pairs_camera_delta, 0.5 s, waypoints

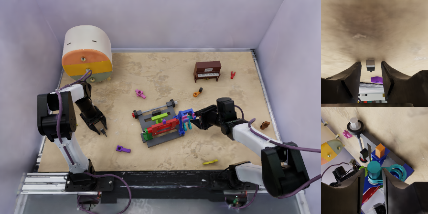R 149 46 983, -49 -14 86, 24 93 29, 30. L -287 107 1032, 16 64 76, 76 -56 32, 35. Camera 966, 0 -49 -87

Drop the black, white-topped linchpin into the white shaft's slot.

R: position x=+0 y=+0 z=+0 rotation rx=+0.0 ry=+0.0 rz=+0.0 grip=-1 | L: position x=+0 y=-1 z=-3 rotation rx=-0.1 ry=-0.2 rz=-0.2 grip=-35
